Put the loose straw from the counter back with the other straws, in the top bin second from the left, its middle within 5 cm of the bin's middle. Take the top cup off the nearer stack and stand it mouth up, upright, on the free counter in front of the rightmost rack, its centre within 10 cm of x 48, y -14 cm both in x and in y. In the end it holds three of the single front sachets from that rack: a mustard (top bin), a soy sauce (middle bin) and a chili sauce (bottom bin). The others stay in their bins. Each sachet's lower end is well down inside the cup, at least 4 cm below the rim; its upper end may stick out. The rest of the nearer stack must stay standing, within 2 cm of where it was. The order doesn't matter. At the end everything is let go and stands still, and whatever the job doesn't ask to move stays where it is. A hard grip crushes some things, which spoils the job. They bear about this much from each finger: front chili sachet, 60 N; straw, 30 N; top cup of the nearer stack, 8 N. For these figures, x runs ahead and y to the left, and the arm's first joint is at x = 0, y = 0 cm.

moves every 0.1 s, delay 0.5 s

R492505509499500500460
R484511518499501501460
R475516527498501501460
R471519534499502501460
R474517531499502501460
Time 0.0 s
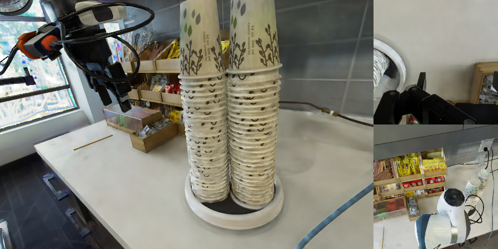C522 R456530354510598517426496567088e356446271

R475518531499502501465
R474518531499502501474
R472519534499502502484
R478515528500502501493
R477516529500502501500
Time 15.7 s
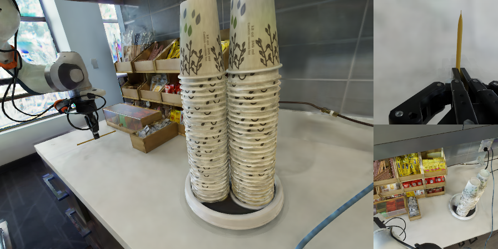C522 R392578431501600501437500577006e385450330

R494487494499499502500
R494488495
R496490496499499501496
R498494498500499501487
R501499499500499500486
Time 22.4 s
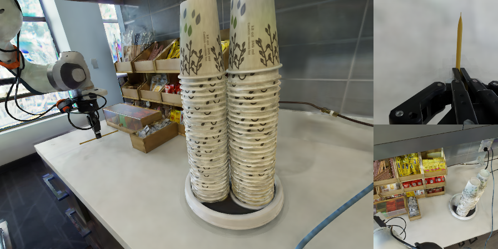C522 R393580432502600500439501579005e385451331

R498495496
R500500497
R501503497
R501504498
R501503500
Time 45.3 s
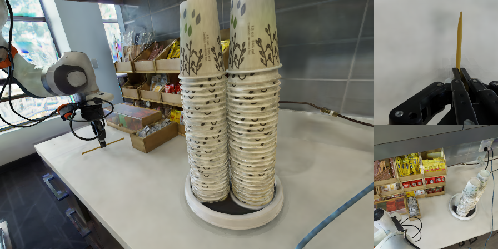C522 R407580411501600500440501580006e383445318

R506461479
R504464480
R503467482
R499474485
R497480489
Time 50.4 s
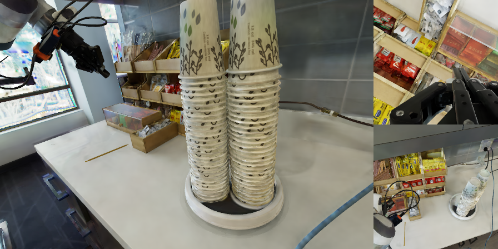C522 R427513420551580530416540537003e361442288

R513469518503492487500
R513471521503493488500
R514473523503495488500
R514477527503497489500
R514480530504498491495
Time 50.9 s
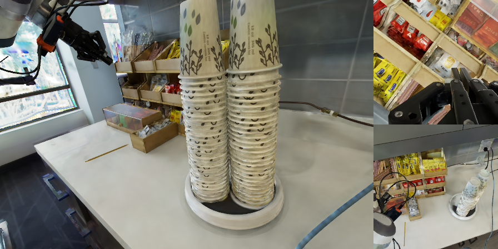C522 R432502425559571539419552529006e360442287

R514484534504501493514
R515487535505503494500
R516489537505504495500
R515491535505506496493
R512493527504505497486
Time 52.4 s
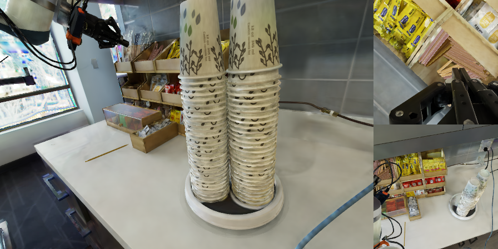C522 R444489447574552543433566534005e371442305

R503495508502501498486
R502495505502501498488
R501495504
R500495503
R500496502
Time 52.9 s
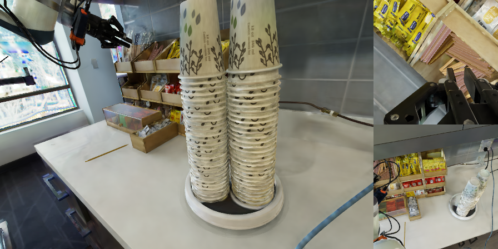C522 R445489451575551542435566537017e374442308

R499497502
R500498501
hold
hold
hold
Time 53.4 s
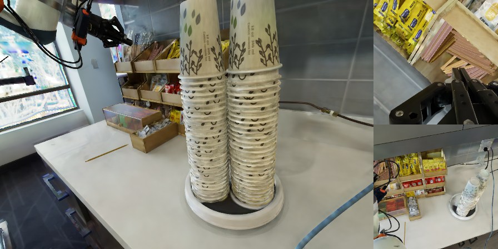C522 R446488452576550542436566538005e375443309

hold
R495502492499499501515
R492503484498497503515
R483506466497494506512
R476507449496491509500
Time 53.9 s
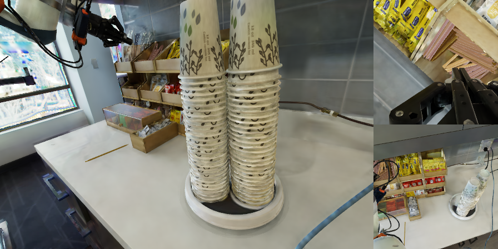C522 R446487452577549542437567539005e375443309

R471513434495492511500
R468518424495493513500
R467533427495499516500
R469545433496503518500
R474558445496509520500
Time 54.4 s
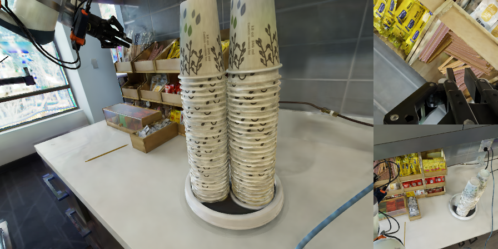C522 R444489450573553543432564536020e373442307

R478566454495513521500
R481570462495515522500
R483570467496517523500
R483571471496519523500
R484571474496519523500
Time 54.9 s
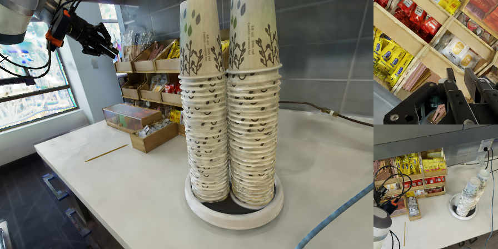C522 R434500430561569540421552531020e362442292

R483571476496520524500
R483571476496520524500
R483571476496520524500
R483571477496520523500
R484568478496520522500
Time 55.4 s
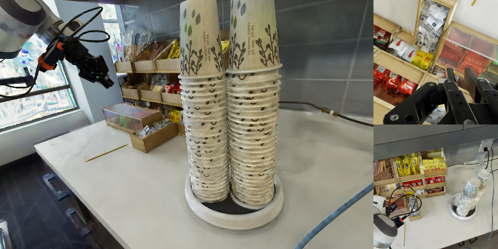C522 R427526417547585523417534544020e362442292

R484564479497519521500
R487554484498517518500
R489544488499515515500
R492534491500512512500
R493528493501510510500
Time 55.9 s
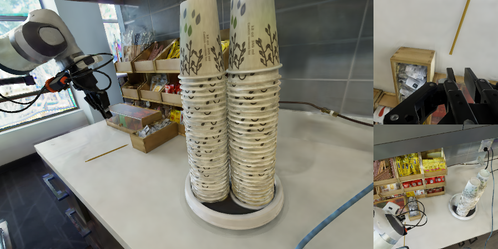C522 R421553408524597507423515562020e370441300

R496517496502508506500
R499509498503505504500
R500503499503504502500
R501500500503503501500
R501499500503503501500
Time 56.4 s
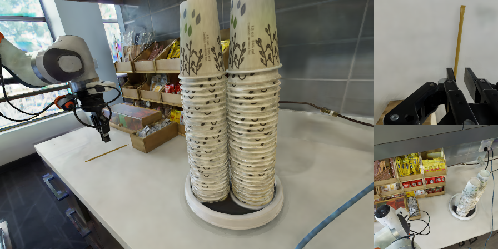C522 R416573401503600497434504575020e378443309

R501499500503503501500
R501499499503502500500
R500499498
R499498497
R499497497
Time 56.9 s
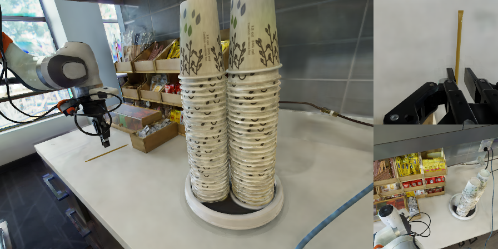C522 R415575401500600497436502577020e380443311

R500497498
R500497499
hold
hold
hold
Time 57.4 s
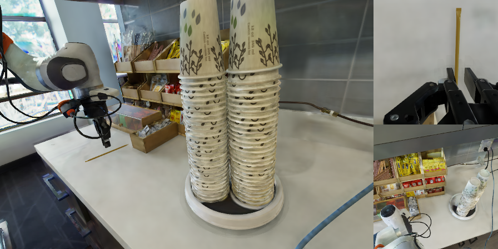C522 R416576401500600500438500578020e380443311

hold
hold
R499508501
R497515502
R497515503
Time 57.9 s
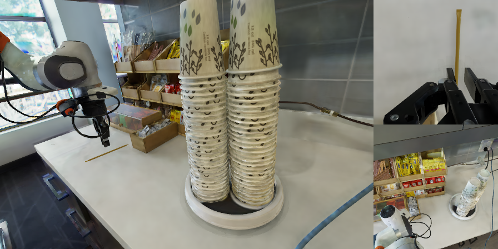C522 R416575401501600500437500578020e379443310

R497518503
R499518504
R500517504
R500515504
R501513504
R502512504
R502511503
R502510503
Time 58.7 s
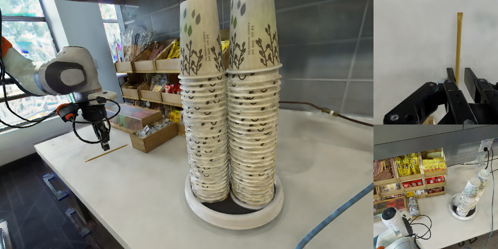C522 R414579401500600500437499578020e381443312

R502510503
R503510503
R503509502
R503507502
R503506502499502499485
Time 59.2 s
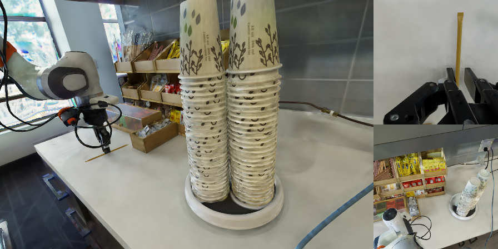C522 R414582401499600501437499577020e382444314

R503505502499502499485
R503504502499502499488
R503504503
R502504503
R502504503
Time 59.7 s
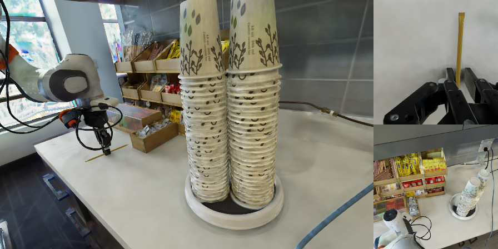C522 R414584401499600501436499577019e383444315

R501504503
R500504502
R500504501
R500503500
R499503500
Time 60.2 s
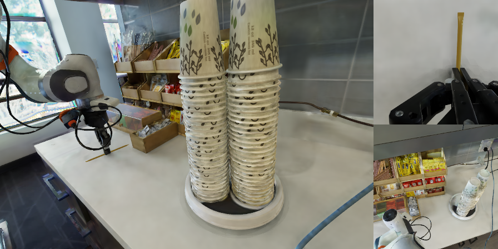C522 R414584401500600500438500578005e383445315

R499503499
R499503499
R499503499
R499503499
R499503499
R499503499
R499503499
R499503499
R499503499
R499503499
R499503499
R499503499
R499503499
R499499499
R499495499
R499491499
R499487499
R499482499
R499478499
R499476498
R498474497
R497477496
R497479495
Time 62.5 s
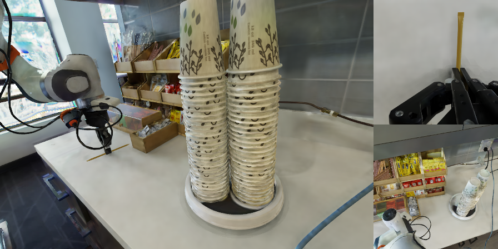C522 R415584402500600500438500578005e384445315

R496483495
R496484495
R495485495
R495485495
R496486496
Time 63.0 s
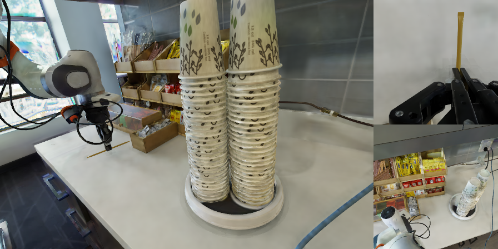C522 R416581403501600500438501578005e383444315

R497490497
R497495497
R497500497
R498503498
R499504499
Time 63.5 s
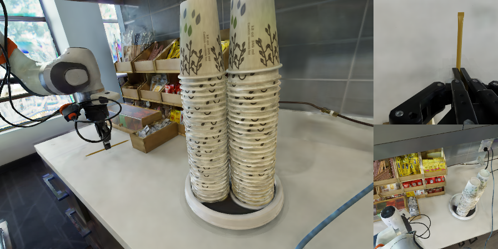C522 R415578402500600499439500579005e382444313

R500503500
R501502501
R501501502
R501501502
R501501502
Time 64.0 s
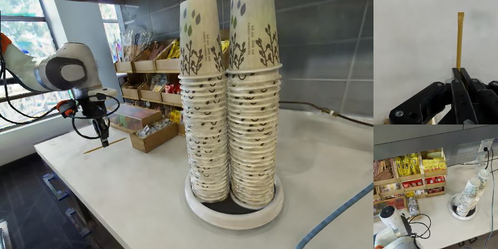C522 R414576401500600499438500578005e380443311

R501501502
R501501502
R501501502
R501502501
hold
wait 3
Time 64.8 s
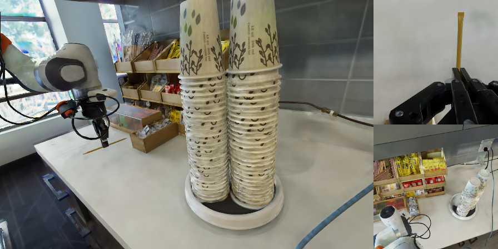C522 R414576401500600500438500578005e380443311

hold
hold
hold
hold
R500493502
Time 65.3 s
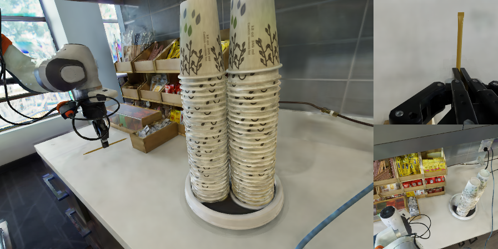C522 R414577401500600500438500578005e380443311

R499488504
R498482506
R496477507
R495474506
R493472505
R494472504499500499495
R494472504499499499514
R494472503499498498500
R495472503499498497500
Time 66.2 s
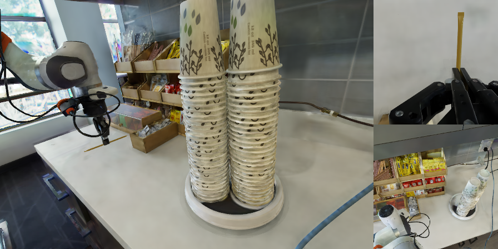C522 R415574404500600501437499578005e380443311

R497472503500497496493
R498471502500496495485
R500471501500494494488
R502471501500494493500
R503471501500493492500
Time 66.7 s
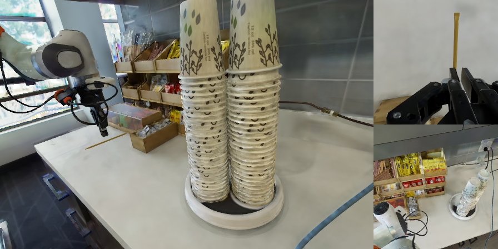C522 R414566407502600502436500577016e377442308

R503472500500493492500
R503472500500492492500
R503472500500492491495
R504471500500492491514
R504471501500493491500
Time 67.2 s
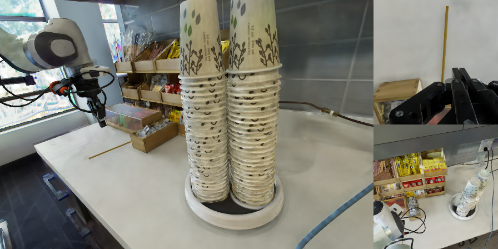C522 R415557410508600506432501573005e374442304

R504471501500493491500
R504472501500493491493
R503472500500493491485
R504472500500493491488
R504472501500492491500
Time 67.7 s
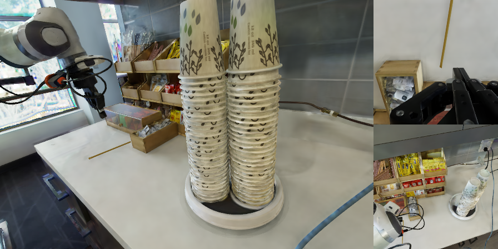C522 R416549412517598510426506567012e370441300

R504471501500492491500
R504472502501492491500
R504472502501493491500
R504472503501493491495
R504472504502493491514
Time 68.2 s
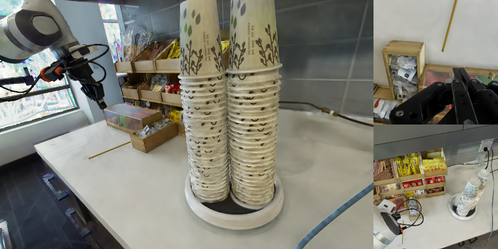C522 R418541414524596513422511561005e368441297

R504472504502492491500
R504472504502492491500
R504472504502492491493
R504471505502492491485
R504471505502492491488
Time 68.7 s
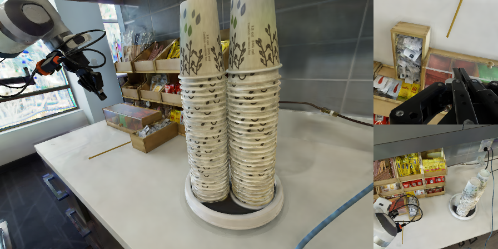C522 R420532416533593518418518554003e365441293

R504472505503493491500
R505472505503493491500
R505472505502493491500
R505472504502492491500
R505472504502492491495
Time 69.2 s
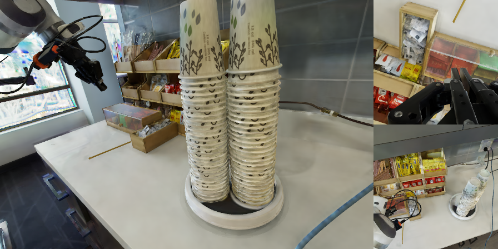C522 R421525417538589524415524548006e363442291

R506471504502492491514
R507471504503493491500
R507472504503493491500
R508473503502493491493
R507476502502494492485
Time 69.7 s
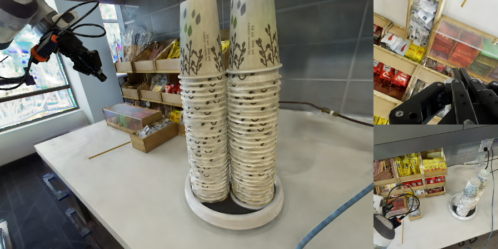C522 R423516420545584531414531540004e360442288

R507478502502495493488
R507479502502495494500
R507480501502496494500
R506484500501497495500
R505488499500498496500
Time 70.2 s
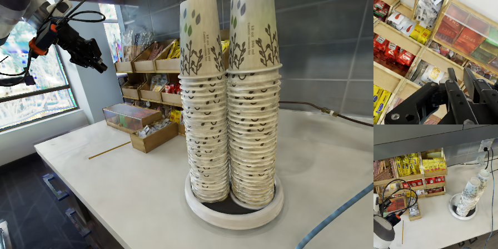C522 R424508422549579538414538534008e359443285

R504491499500499497495
R504492499500499498514
R504492499
R504492499
R503493499501500498493
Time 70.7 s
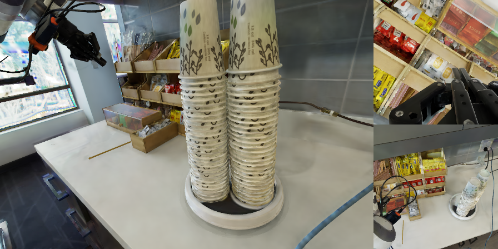C522 R425504423551576541414541530005e358443284

R501496499500500499485
R499498500500500500488
hold
hold
hold
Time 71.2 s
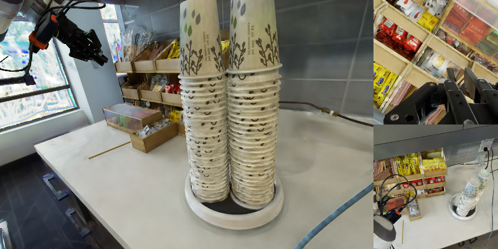C522 R426502423552575541415543530017e358443284

hold
hold
hold
hold
hold
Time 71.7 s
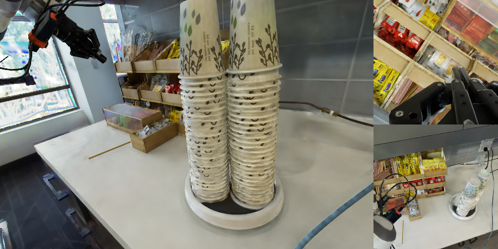C522 R426501423552574542415543530005e358443284

R498511497499503503515
R497521495498505505515
R494534493497509509512
R492545492497511512500
R491540494498509511500
R490542493497510512500
R489544491497511513500
R488547490497512514500
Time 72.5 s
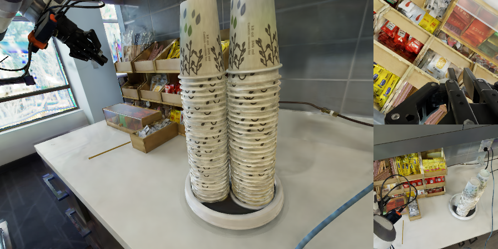C522 R426504422552576539415542531019e359443284

R488550490497513514500
R488552490496513514500
R488551490496514514500
R488551490496514515500
R488551490496514515500
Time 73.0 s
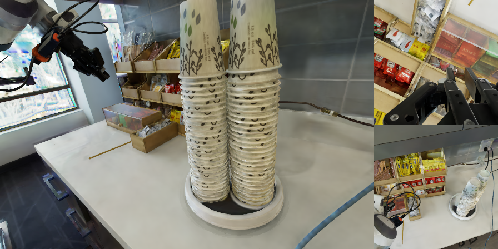C522 R425518419545584529414532540020e362442288

R489550490497514515500
R490550490497514514500
R492550489497514514500
R494549489497514514500
R495549489497515514500
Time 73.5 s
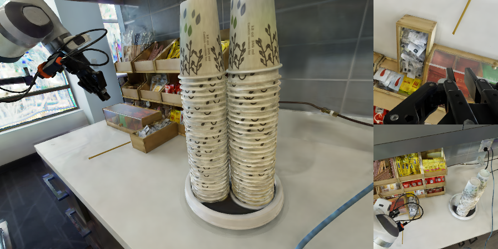C522 R421536414534592518417521552020e366441294

R495546491497514513500
R496541493498513512500
R497530497500510509500
R498524498501509507500
R499520499501508506500
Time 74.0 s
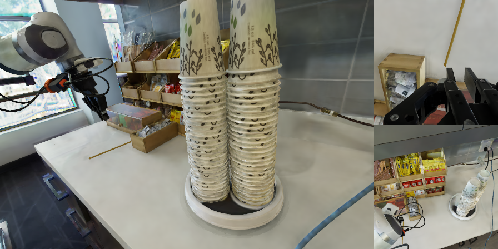C522 R417554410520598507423511563020e372441302

R499518499501508505500
R500516499501507505500
R500514500502506504500
R500512500502506504500
R501512500502506504500
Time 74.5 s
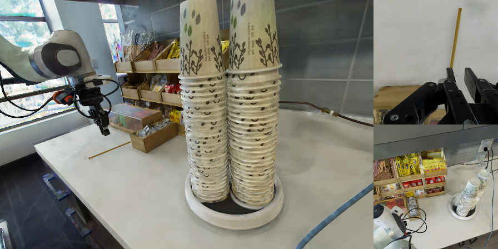C522 R415568407508600500430505571020e378443309

R501512500502506504500
R501512500502506504500
R501510500502505503500
R501507501502504502500
R502504502502503501500
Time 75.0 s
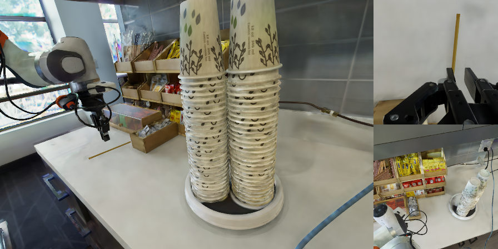C522 R414572406504600499433503574020e380443311

R502502502502503501500
R502501502502503501500
R502501502503503501500
R502501502502503501500
hold
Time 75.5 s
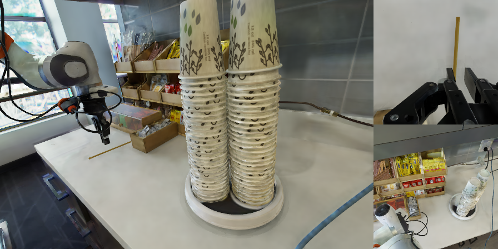C522 R414575405501600498435502576020e381444313

R499502500
R498501500
R498501499
hold
hold
hold
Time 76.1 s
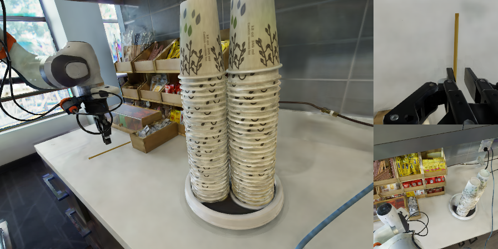C522 R415575406500600500437500577020e381444313

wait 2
R501505501
R502511502
R502512502
R503515502
R503515502
R503515502
R503512502
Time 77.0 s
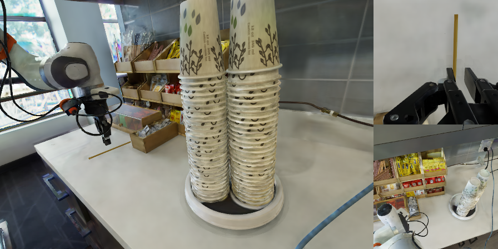C522 R414576406500600500437500578020e382444314

R504511501
R504510501
R504509500
R504508500
R505508500
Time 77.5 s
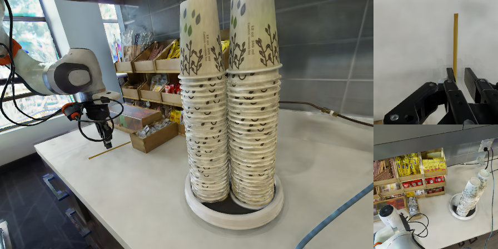C522 R414581406498600500438499578020e384445316

R505508500
R505506500
R504505499
R504503499499499498484
R505503499499499498484
